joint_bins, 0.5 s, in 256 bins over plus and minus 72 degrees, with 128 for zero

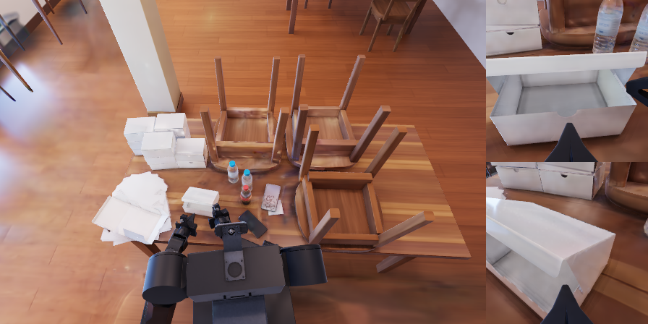R joints -13 2 62 -85 -18 -40 17, 406 106 83, 86 38 -35, 38 -92 -7, 0. L joints -14 -18 -4 100 15 -16 -9, 376 202 90, 90 -36 -25, -37 -93 1, 0. Camera -180 -24 1324, 57 -3 -82, -8 -100 -2

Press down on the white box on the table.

128 125 128 132 128 128 125 0 128 128 128 128 128 128 128 0
